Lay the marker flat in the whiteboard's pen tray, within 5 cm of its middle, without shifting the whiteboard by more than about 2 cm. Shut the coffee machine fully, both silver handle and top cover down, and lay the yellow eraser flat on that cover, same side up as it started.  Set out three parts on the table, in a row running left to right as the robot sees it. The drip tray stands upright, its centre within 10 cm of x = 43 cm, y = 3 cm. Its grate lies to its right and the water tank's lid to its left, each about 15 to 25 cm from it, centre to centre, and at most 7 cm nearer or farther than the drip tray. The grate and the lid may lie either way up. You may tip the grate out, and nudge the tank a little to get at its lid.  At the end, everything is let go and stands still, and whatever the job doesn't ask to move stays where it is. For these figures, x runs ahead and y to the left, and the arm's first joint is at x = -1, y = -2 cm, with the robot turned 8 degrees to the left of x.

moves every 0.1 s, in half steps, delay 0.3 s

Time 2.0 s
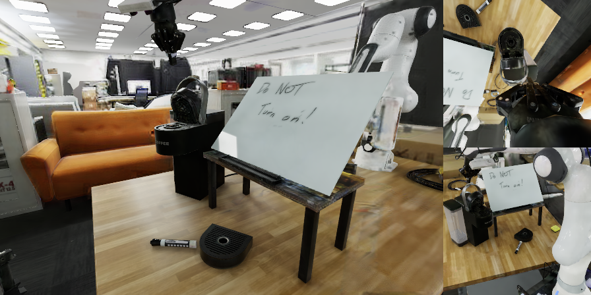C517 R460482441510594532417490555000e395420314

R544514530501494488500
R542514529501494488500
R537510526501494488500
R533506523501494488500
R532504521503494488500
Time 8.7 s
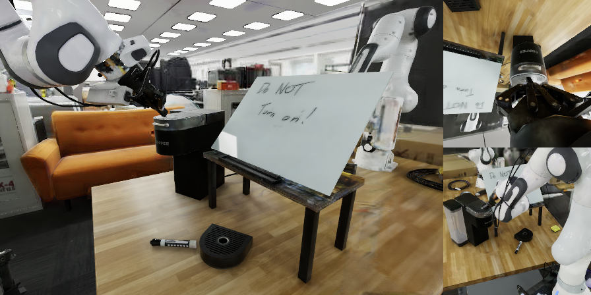C517 R456520416537569562414501550000e388415302

R499496498
R500496498
R501496496
hold
hold
hold
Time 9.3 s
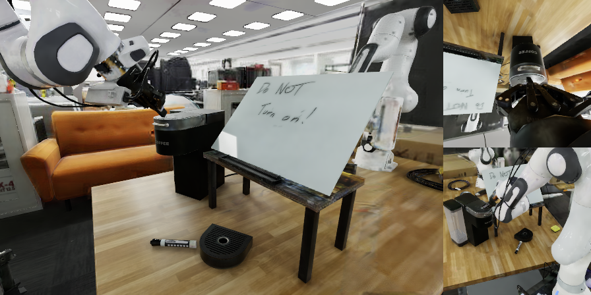C517 R455520416537569562414500551000e388415302

hold
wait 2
R493494478493510513500
R484488457488518524500
R482494432484526531540
R481498415483532533540
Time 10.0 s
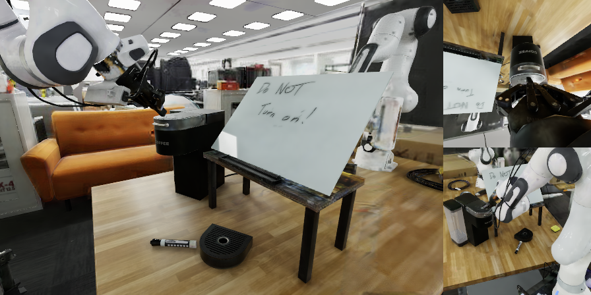C517 R455519415537570562414500551000e387414300

R482518409483534533540
R487538406483534533540
R492536434488526524540
R499548446488526524540
R504560452487528526540
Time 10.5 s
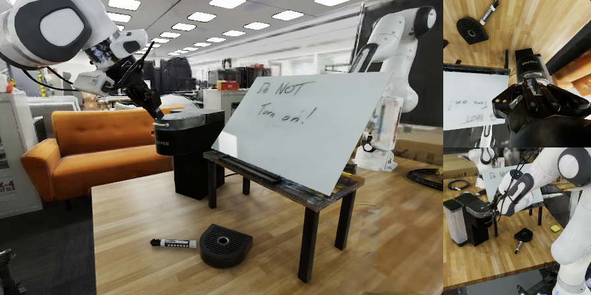C517 R454521403533581549425492565024e381413292

R505550464488522522540
R514560470486524521534
R519572476486528523525
R518564486486524521517
R525572492484524521508
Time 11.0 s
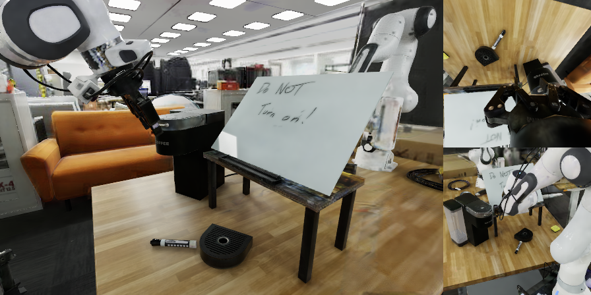C517 R455529391529589536438488577067e379413290

R532578496482526520500
R529568501485522519500
R532578502483524518500
R532584502480526520500
R530574505483522518500
